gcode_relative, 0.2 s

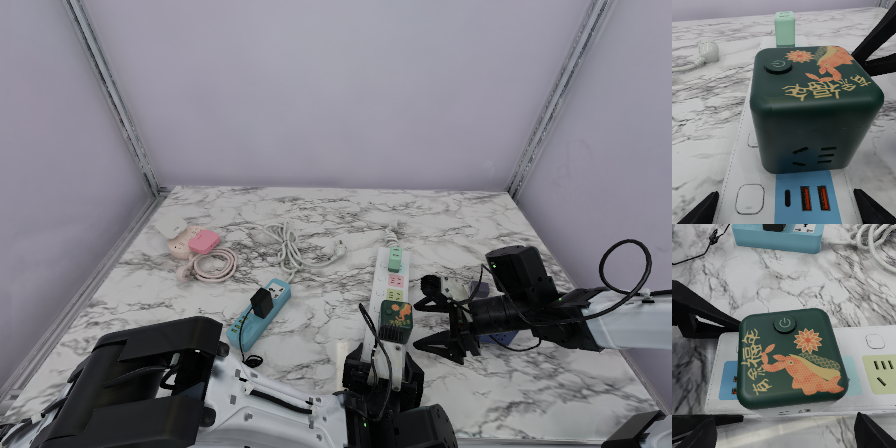R 219 -162 72, 16 82 -54, 97 -22 -4, 78. L 187 -94 28, 93 -20 -32, -21 -98 0, 78. Camera -90 1 575, 76 -1 -65, 0 -100 2

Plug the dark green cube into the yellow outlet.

T1 G91 G1 X0.9 Y14.3 Z-10.3 A-0.5 B0.5 C1.2 S76.8
T2 G91 G1 X-1.9 Y1.8 Z-7.7 A1.0 B0.9 C-0.5 S37.4
